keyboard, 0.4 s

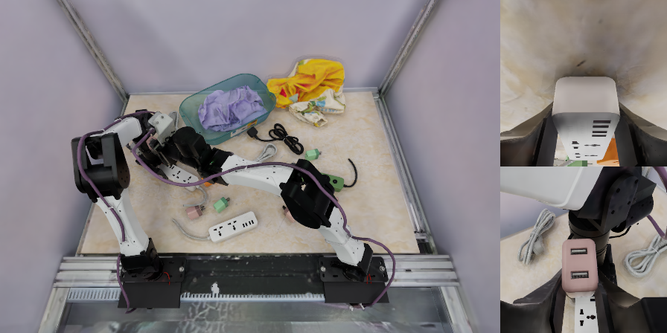R -304 643 437, -86 15 48, 49 1 87, 27. L -336 842 465, 4 100 -5, 50 2 87, 49. Camera 857, -3 87 49, 100 3 0

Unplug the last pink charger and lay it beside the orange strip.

R> a3 f4 x27 L> d1 s1 x42
